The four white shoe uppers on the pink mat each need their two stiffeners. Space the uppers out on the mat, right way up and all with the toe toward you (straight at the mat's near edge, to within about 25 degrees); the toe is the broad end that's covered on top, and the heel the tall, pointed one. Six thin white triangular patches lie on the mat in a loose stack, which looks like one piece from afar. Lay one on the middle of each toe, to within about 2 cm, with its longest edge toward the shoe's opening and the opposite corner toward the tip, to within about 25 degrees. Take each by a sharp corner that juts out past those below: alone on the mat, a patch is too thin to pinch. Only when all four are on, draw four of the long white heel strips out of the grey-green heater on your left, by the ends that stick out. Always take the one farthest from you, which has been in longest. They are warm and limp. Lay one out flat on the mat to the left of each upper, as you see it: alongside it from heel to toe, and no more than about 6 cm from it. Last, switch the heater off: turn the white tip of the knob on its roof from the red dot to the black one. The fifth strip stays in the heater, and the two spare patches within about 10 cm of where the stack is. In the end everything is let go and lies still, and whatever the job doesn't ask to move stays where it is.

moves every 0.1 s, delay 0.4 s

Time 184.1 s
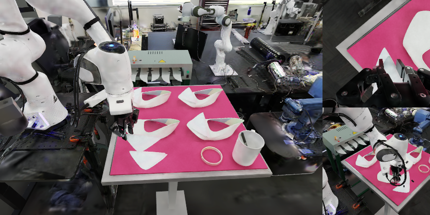C538 R471629370500600499557501582032e393485409

R504500519501517500490
R505500526501522499490
R506500530501526499490
R506499531500527499490
R506499530500528499490
R506499529500528499490
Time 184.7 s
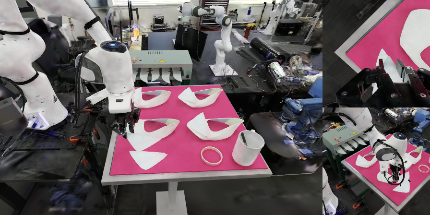C538 R472629374499600500568501573032e393485410

R506500529500529499490
R506500529500529499490
R507500529500528499490
R507500530500528499490
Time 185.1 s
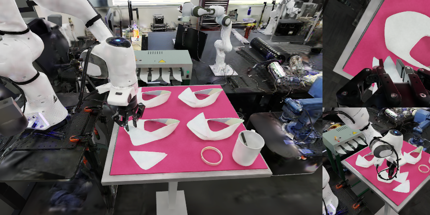C538 R473629382499600500584501554032e392485412

R507500530500528499490
R507500530500528499490
R507500530500528499490
R507500530500529499490
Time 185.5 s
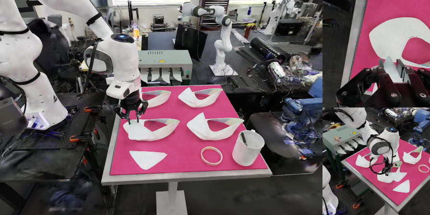C538 R475629392499600500597501524032e392484414

R507500530500529499490
R507500531500529500490
R507502531500528500490
R507504531500528500490
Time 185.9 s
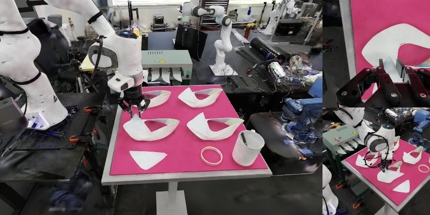C538 R477629401500600500600500495032e392484416

R507513523500521500490
R506520514500514500490
R505526507500508500490
R507528504500506499490
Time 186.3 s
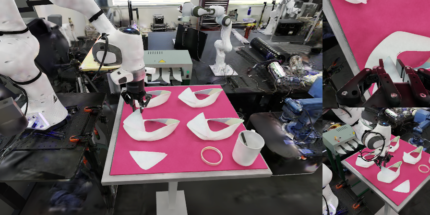C538 R478629410500600500594500466032e392484418

R508527504501505499490
R509524505501504498490
R509521505501503498490
R510519504501503498490
